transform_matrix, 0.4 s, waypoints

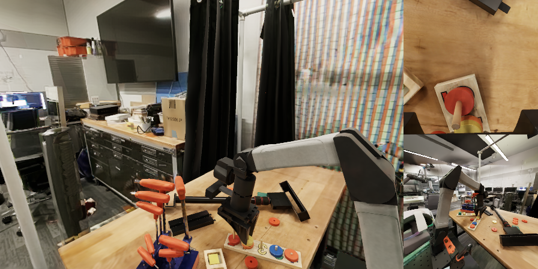R 333 10 40, 15 3 -99, 14 -99 -1, 34. Camera 75 452 492, 69 -68 -25, -71 -71 -2
matrix: 0.979 0.137 0.149 0.333 0.135 -0.991 0.027 0.010 0.151 -0.007 -0.989 0.040; gripper: 0.034

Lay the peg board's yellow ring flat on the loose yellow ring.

matrix: 0.979 0.137 0.148 0.332 0.135 -0.991 0.027 0.010 0.151 -0.007 -0.989 0.052; gripper: 0.021
